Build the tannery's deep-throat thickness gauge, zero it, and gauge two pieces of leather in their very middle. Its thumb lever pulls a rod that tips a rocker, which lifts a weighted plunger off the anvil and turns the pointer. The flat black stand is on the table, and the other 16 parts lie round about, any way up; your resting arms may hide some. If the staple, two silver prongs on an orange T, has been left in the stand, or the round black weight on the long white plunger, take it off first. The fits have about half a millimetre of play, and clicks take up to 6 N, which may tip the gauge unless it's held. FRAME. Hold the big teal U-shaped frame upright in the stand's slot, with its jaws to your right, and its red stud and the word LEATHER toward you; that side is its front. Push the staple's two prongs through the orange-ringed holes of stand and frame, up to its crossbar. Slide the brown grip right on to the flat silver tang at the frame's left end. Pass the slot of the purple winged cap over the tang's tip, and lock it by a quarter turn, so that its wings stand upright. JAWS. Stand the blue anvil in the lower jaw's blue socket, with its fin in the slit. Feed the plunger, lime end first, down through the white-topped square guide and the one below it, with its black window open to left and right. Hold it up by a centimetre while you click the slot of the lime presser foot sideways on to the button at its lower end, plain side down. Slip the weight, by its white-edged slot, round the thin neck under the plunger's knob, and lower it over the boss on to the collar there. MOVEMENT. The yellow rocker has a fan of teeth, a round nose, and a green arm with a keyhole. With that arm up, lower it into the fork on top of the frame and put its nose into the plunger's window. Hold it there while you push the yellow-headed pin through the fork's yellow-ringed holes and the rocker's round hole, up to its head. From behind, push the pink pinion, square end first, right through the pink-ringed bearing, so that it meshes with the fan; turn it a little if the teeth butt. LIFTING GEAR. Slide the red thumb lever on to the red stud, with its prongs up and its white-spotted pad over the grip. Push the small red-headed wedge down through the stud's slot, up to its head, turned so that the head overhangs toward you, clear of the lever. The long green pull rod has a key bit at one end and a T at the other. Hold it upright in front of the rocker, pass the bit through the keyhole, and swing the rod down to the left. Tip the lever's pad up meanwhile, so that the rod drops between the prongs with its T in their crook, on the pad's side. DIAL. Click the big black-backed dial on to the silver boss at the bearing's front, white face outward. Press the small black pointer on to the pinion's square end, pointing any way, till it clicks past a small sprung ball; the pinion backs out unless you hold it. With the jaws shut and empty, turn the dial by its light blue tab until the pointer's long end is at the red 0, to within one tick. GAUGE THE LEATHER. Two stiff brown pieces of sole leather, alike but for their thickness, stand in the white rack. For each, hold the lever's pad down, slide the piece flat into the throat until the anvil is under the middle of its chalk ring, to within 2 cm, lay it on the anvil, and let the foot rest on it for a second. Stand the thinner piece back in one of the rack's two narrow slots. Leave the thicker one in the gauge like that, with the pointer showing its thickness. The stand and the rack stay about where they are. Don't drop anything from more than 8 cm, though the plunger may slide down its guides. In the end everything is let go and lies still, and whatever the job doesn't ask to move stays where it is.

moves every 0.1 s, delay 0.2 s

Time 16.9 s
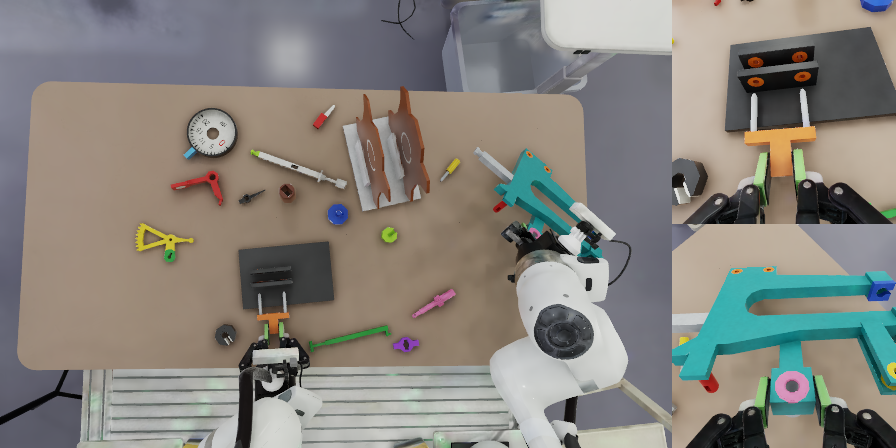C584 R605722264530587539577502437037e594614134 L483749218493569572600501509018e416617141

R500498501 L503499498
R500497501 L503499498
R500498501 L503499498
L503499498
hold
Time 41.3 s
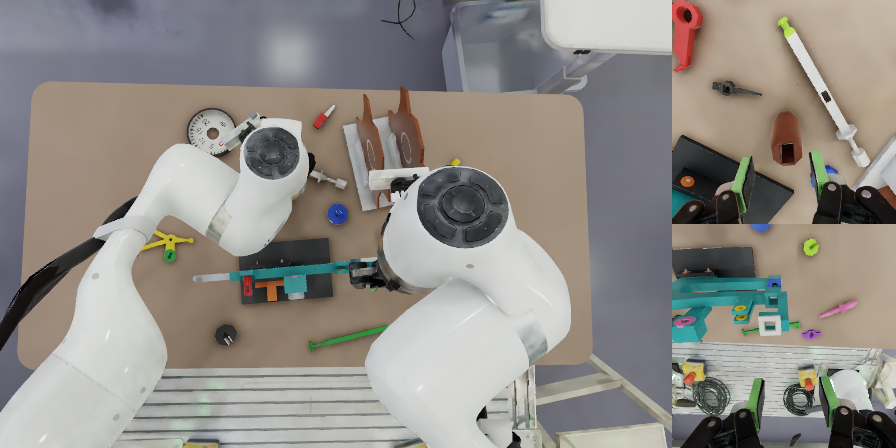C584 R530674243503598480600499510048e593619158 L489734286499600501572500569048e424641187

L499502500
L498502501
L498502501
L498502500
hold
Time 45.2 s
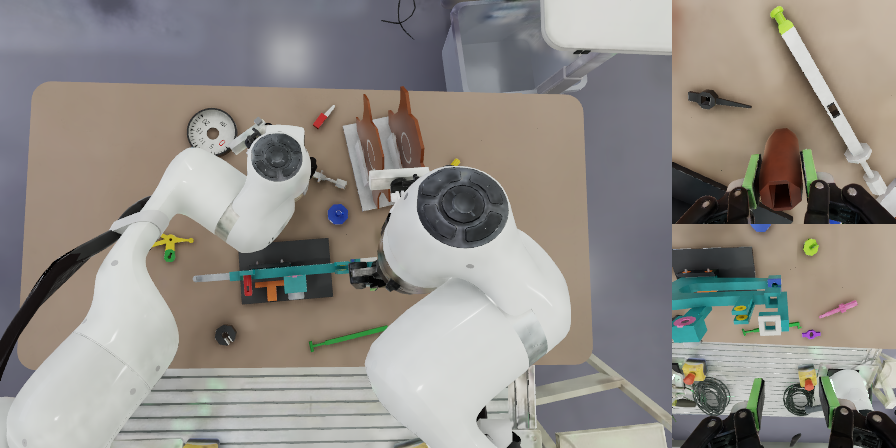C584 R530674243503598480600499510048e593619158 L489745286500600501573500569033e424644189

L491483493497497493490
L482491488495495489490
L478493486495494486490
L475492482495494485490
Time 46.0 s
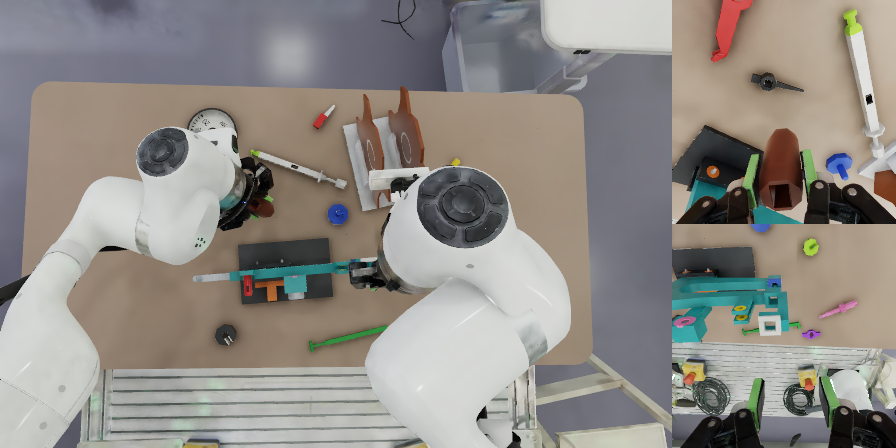C584 R530674243503598480600499510048e593619158 L474735276532594491559488580033e409631179

L476492480494494484490
L475492481494494483490
L474491481494493483490
L474491482495493484490
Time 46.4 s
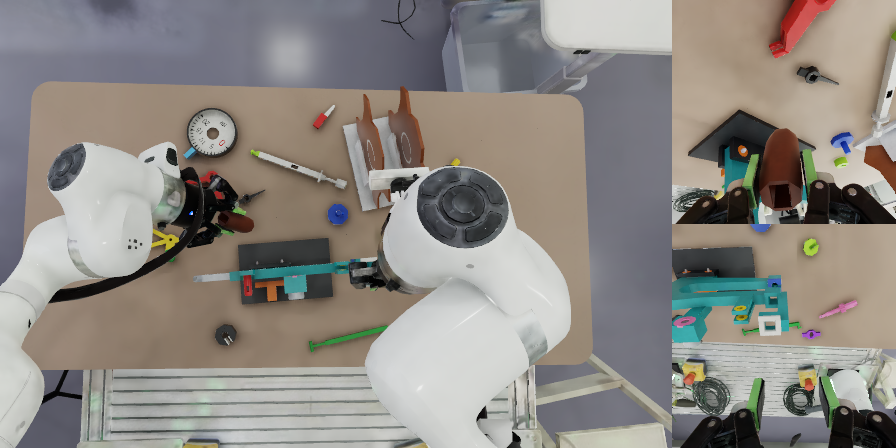C584 R530674243503598480600499510048e593619158 L462732269554583487546484587033e401626172

L475491481495494484490
L475491481494494483490
L474491482494493483490
L474491483494493484490
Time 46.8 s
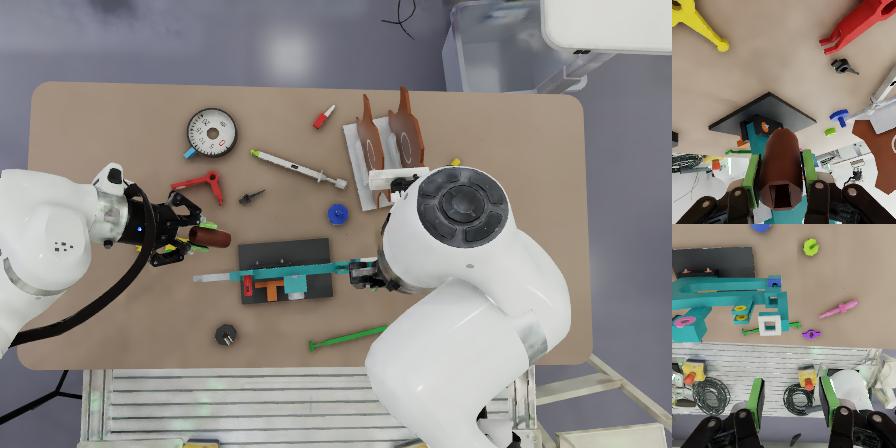C584 R530674243503598480600499510048e593619158 L451728261574566487532482593033e396623167

L475491482494493484490
L474491482494494484490
L473491482495493484490
L474490482495493484490
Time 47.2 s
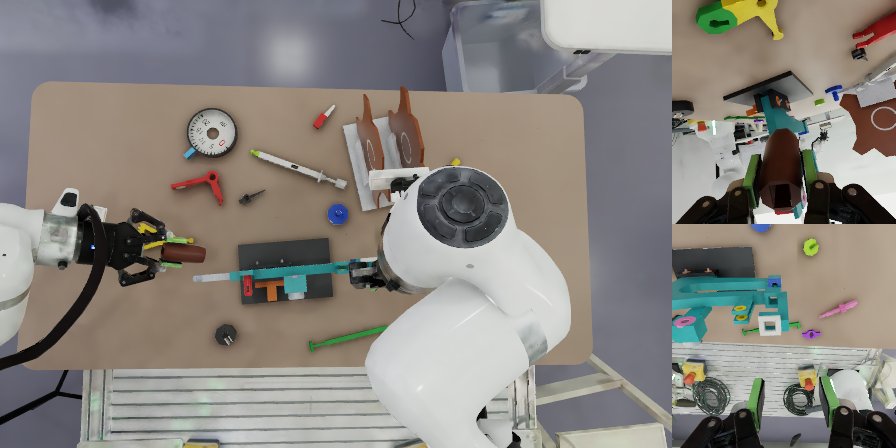C584 R530674243503598480600499510048e593619158 L439725254588546491517485597033e391622164

L475491481494493484490
L478491482495495485490
L480492484496495486490
L490493488496496490490
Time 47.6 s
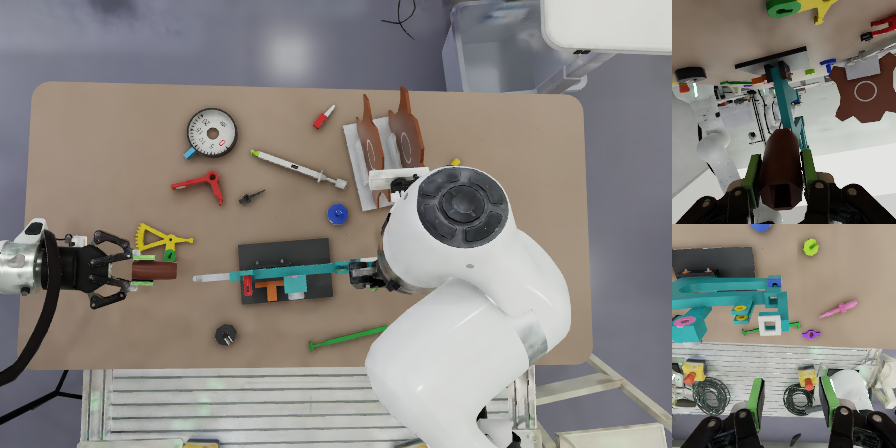C584 R530674243503598480600499510048e593619158 L429722247596527498505490599033e386622163

L497495490497497492490
L511496497497497492490
L518497501497496491490
L513500502498498495490
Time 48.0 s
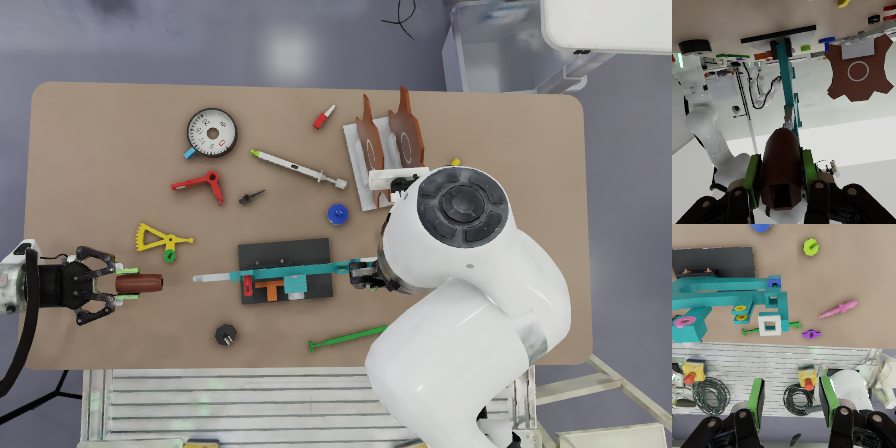C584 R530674243503598480600499510048e593619158 L426719242599511504497496600033e382623164

L511499502499499496490
L509498502499499496490
L513499501498499495490
L509500501499499497490
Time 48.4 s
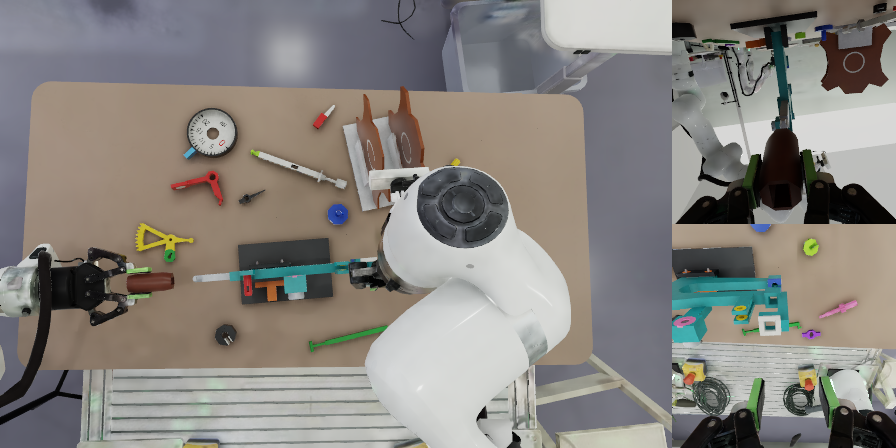C584 R530674243503598480600499510048e593619158 L431719242600503507493499600033e382624165

L507499502
L507500501
L509500501
L508499501
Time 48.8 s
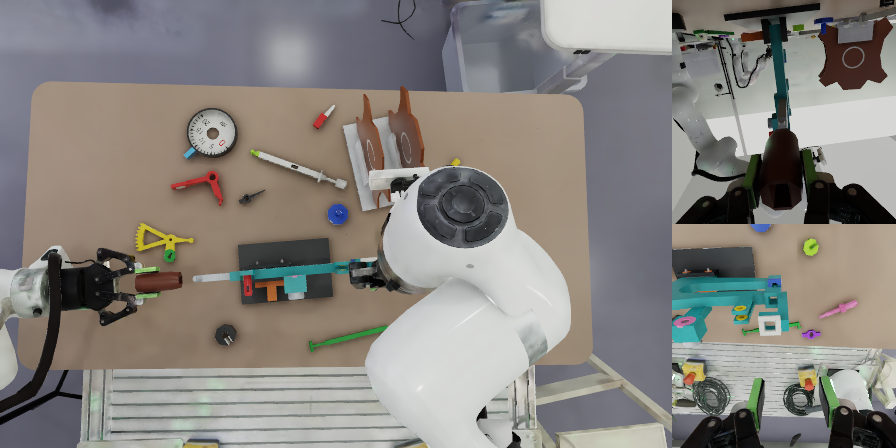C584 R530674243503598480600499510048e593619158 L435719242600500508492500600033e382624166

L507499501
L504499500
L502499500
hold
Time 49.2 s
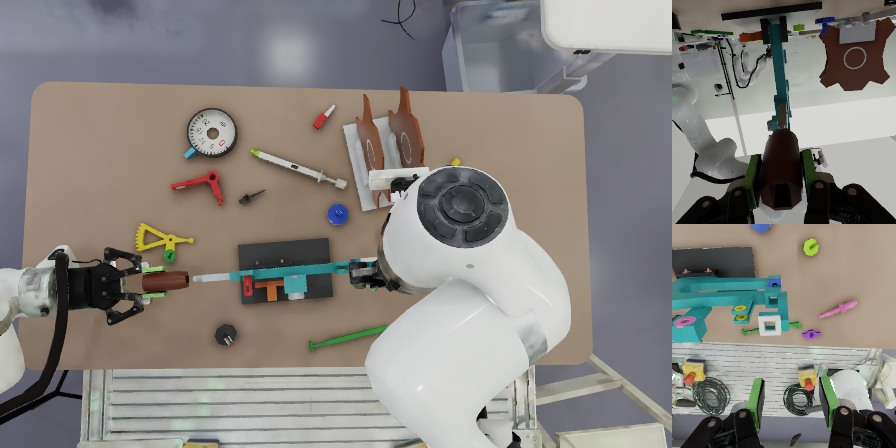C584 R530674243503598480600499510048e593619158 L437719243600501508492500600033e383624166

hold
L504499500500500502490
L507499500501501504490
L509499500500501503490
L507500501
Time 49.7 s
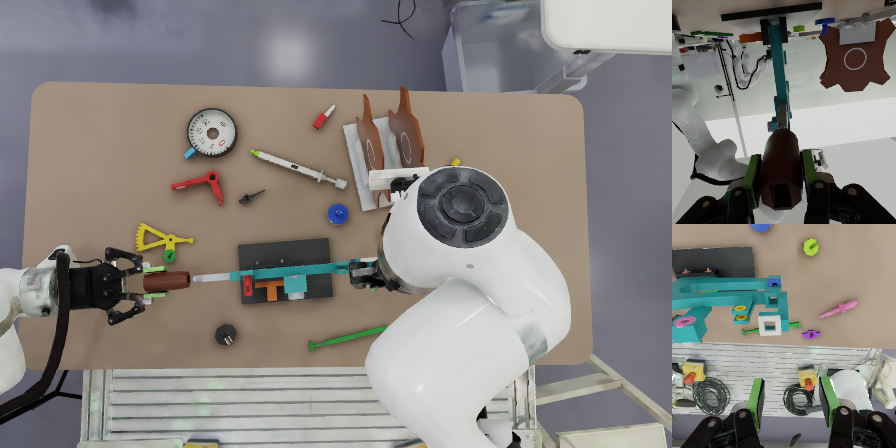C584 R530674243503598480600499510048e593619158 L438719243600503507493499600033e384624166

L506501501
L507501501
L509500501
L508500501
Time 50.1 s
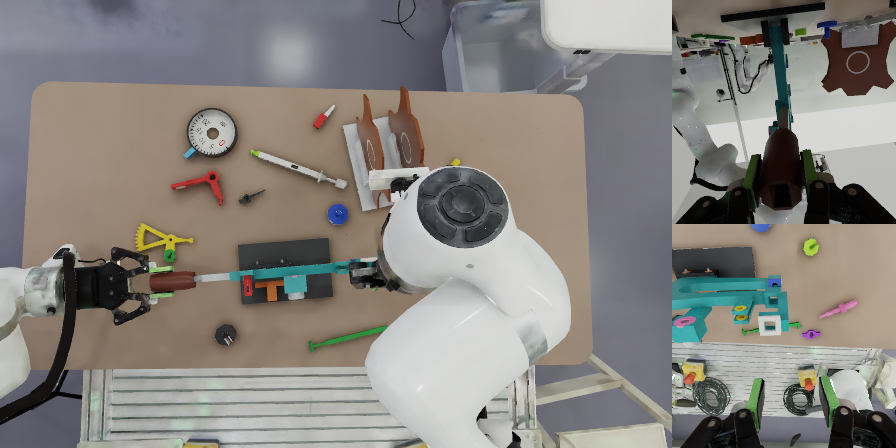C584 R530674243503598480600499510048e593619158 L441719243600504507493500600033e385623165

L505500501
L505500501
L506500500
L506500500
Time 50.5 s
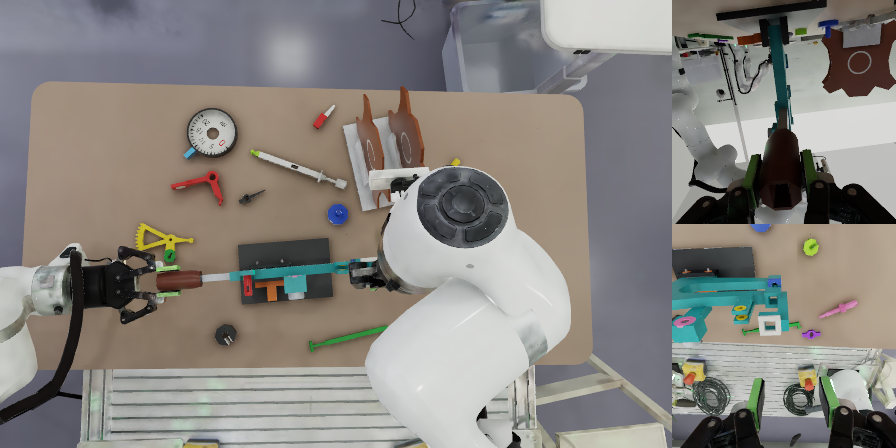C584 R530674243503598480600499510048e593619158 L443719243600504507493500600033e386623165

L503500500
hold
hold
hold
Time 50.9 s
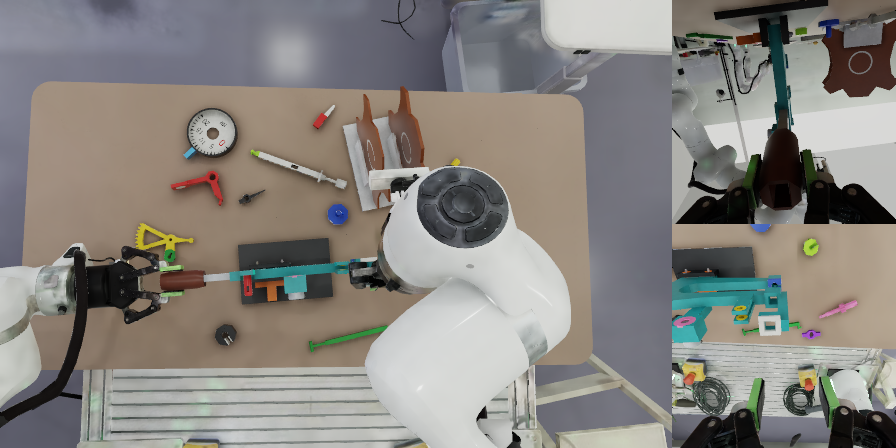C584 R530674243503598480600499510048e593619158 L444719243600504507493500600033e387623165

L508500501
L517500501
L524500502
L524500502
L520500502
L516499502
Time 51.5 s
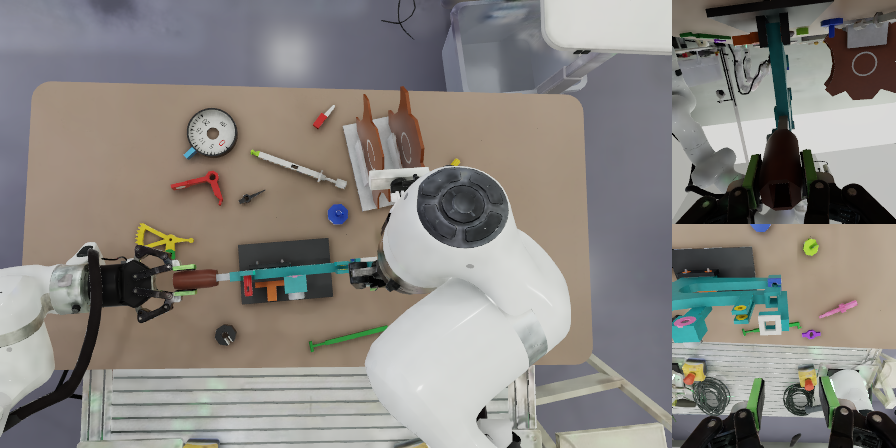C584 R530674243503598480600499510048e593619158 L451719244600504507493500600033e388623165

L513499501
L511499501
L509499501
L509499501
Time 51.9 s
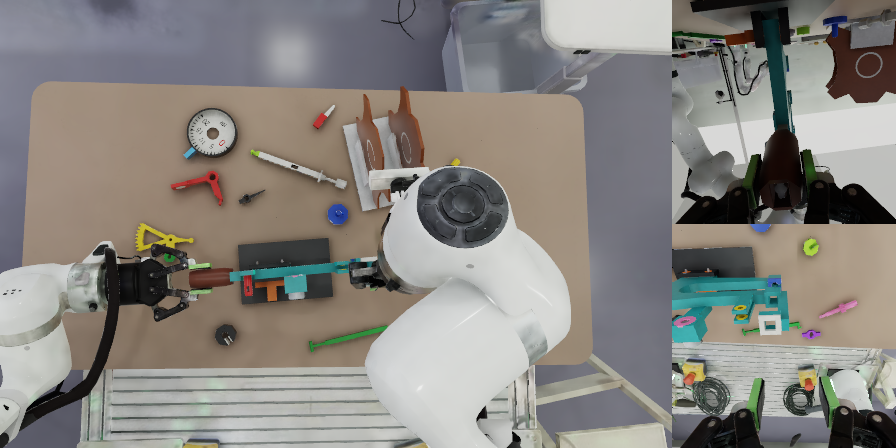C584 R530674243503598480600499510048e593619158 L457719244600504507493500600033e390623166

L508499501
L505499501
L506499501
L507499501
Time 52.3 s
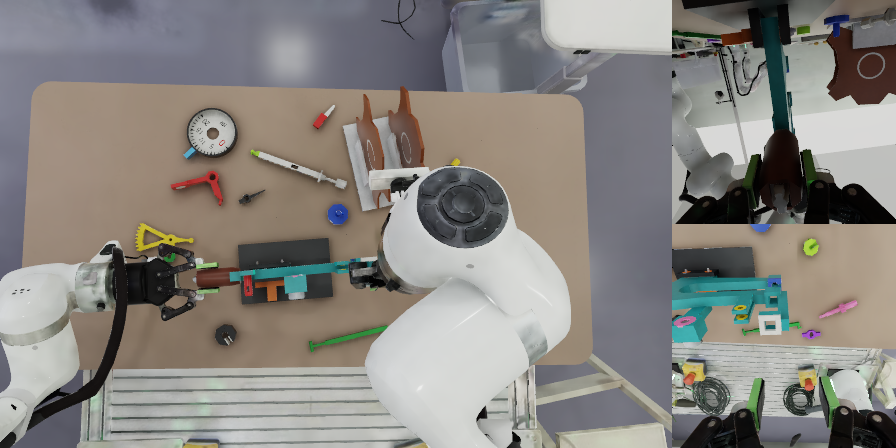C584 R530674243503598480600499510048e593619158 L461719244600504507493500600033e391623166

L506499501
L503499500
hold
hold
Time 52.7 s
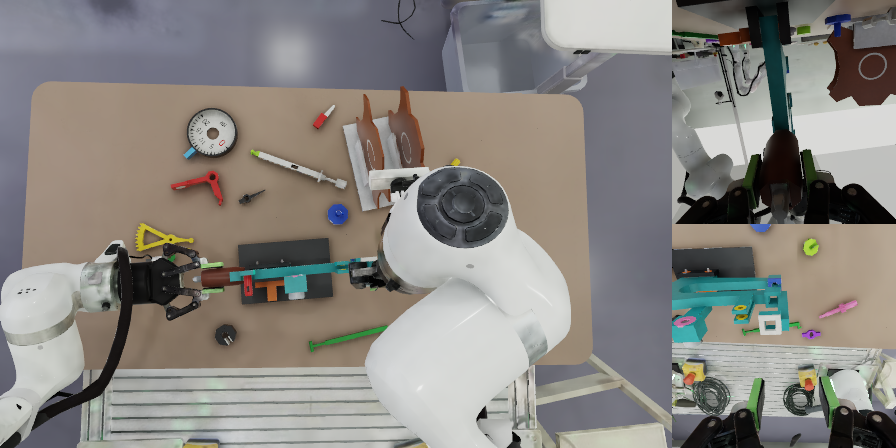C584 R530674243503598480600499510048e593619158 L462719244600504507493500600033e391623166

hold
L500499500500500500514
L500499500500500500511
L501499500500500500511
L500500501500500500506
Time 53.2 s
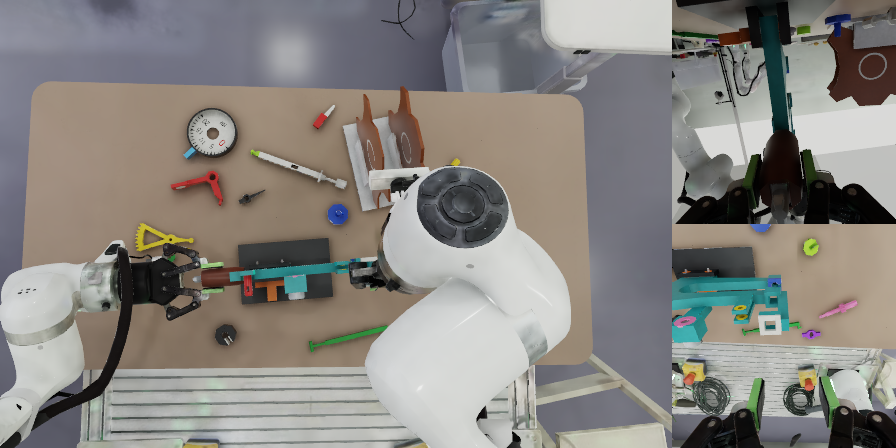C584 R530674243503598480600499510048e593619158 L462719244600504507493500600036e391623166

hold
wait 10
L492499499
L484499498
L477493498502501501500
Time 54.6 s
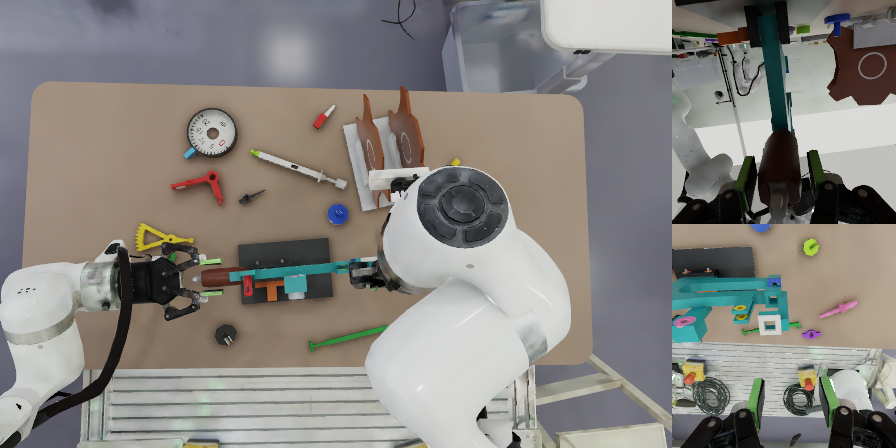C584 R530674243503598480600499510048e593619158 L462719245600504507493500600044e391623166

L477487497503503503500
L485475498505507507500
L492467498507509509500
L497461499509510511524
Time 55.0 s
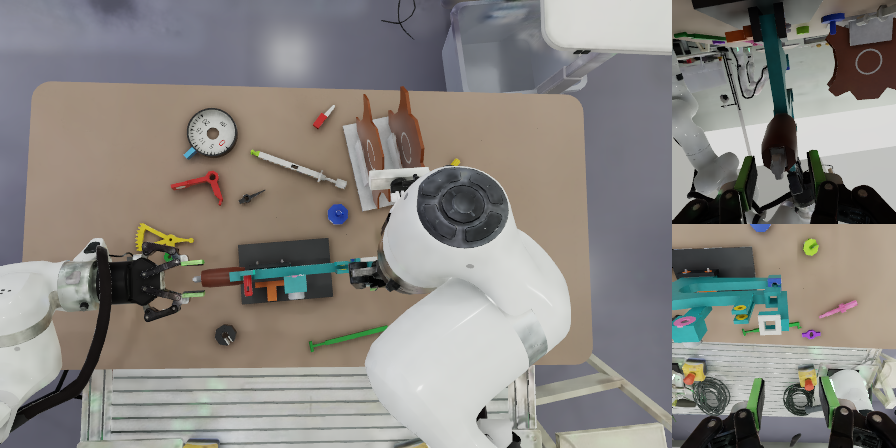C584 R530674243503598480600499510048e593619158 L454716244600508504496496600044e391621162

L499461498509510511524
L501461497509511511522
L503461497508511511514
L508468493507509511506
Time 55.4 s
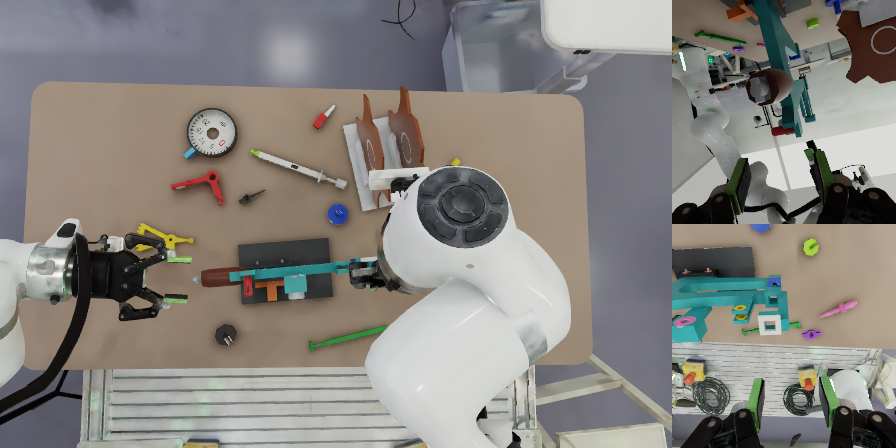C584 R530674243503598480600499510048e593619158 L453698244596526490515482597063e398617150

L513473489507508510500
L521484482508509509500
L525490481508509509500
L528499480508509510500
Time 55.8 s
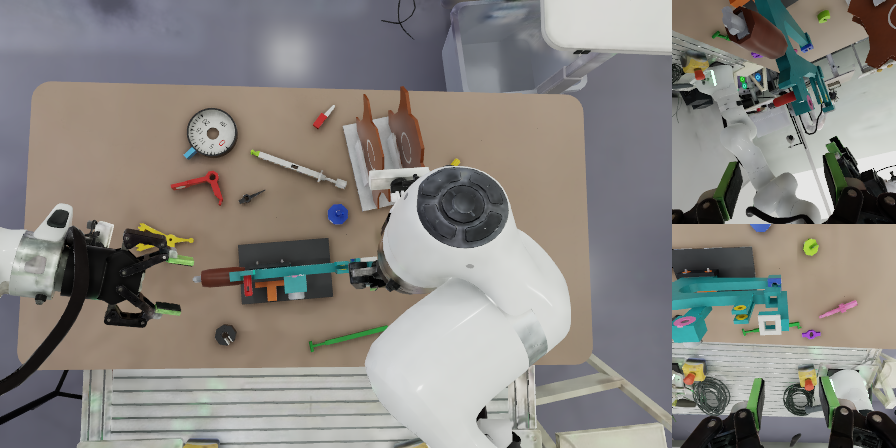C584 R530674243503598480600499510048e593619158 L458687239589542481532474591069e404615141

L528503480508509510500
L520504485506506507500
L519506486506506507500
L521510483507508509500
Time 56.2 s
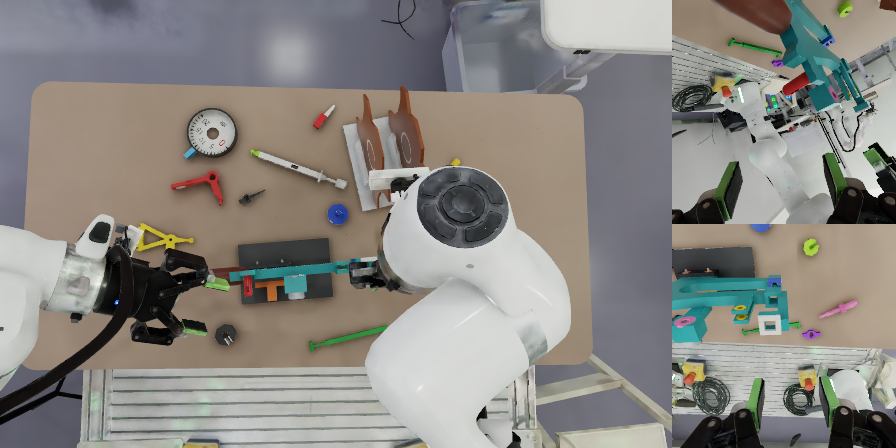C584 R530674243503598480600499510048e593619158 L470687232579556476547470583069e409615134

L521508485506506508500
L521508486506505507500
L518512484507508508500
L520511485506507507500
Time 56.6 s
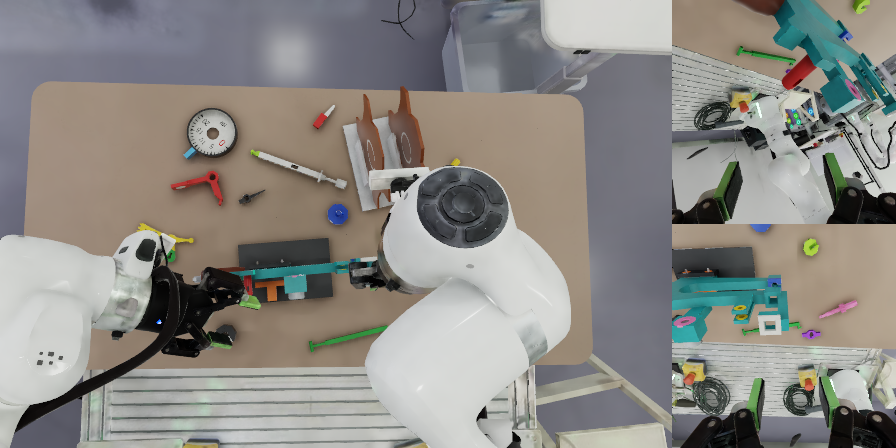C584 R530674243503598480600499510048e593619158 L477690226570566474558468575069e413616129

L521509486506506508500
L519512485507507509500
L519511486506507507500
L521509485506506507500
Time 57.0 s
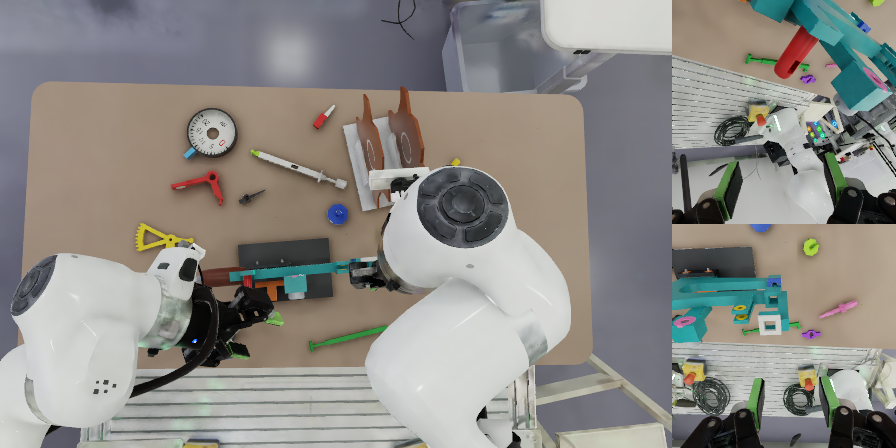C584 R530674243503598480600499510048e593619158 L485695220560576473568469566069e415616126

L518512485507508509500
L519510487507506508500
L522510486506506507500
L518513486507508508500
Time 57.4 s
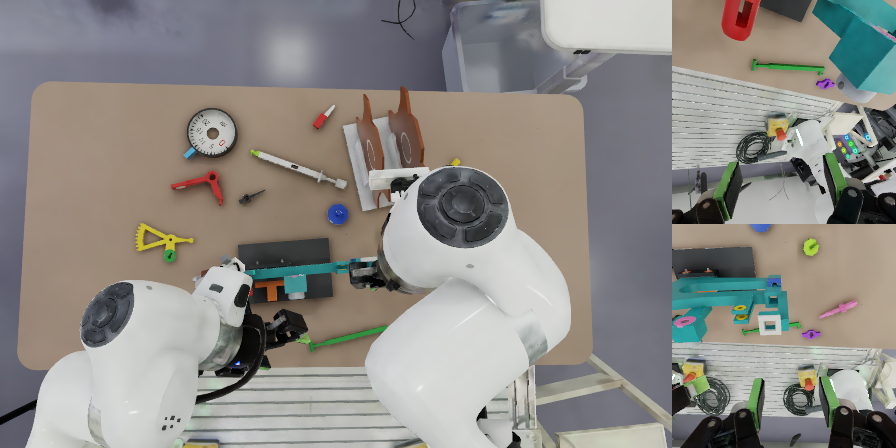C584 R530674243503598480600499510048e593619158 L496700213546586476580472554069e417617123

L519511487506506508500
L521509487506505508500
L519511486507508509500
L519511488506507507500
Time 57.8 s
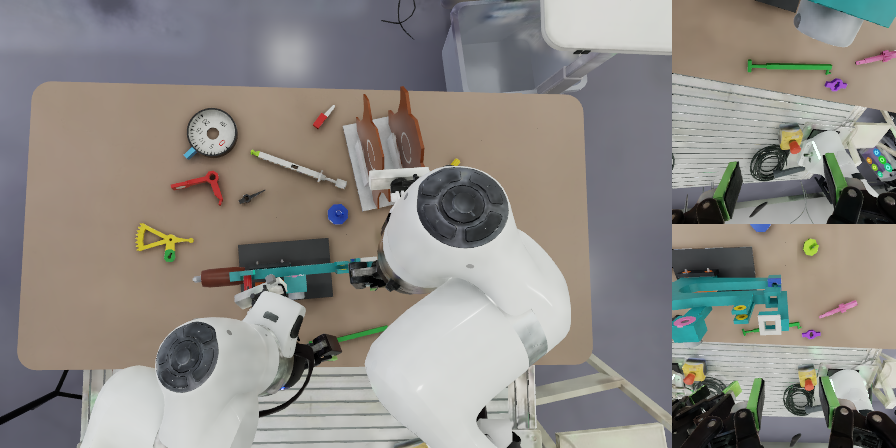C584 R530674243503598480600499510048e593619158 L503704208534592480587477543069e419618122

L520510487506506507500
L519512487507507509500
L520510487506506508500
L521510487506506508500
